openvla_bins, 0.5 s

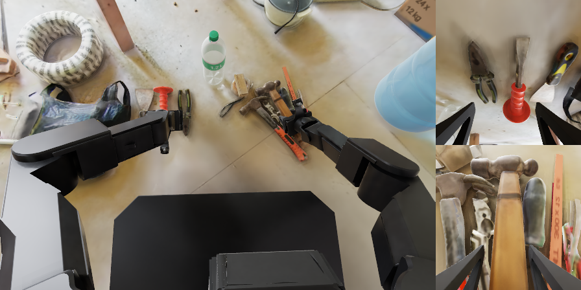R 274 -117 986, -33 -45 83, 90 -43 13, 53. L -178 -87 882, -6 -11 99, -100 3 -5, 71. Camera 951, 3 -24 -97

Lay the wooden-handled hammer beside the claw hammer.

129 126 128 129 129 129 0 128 128 128 128 128 128 183
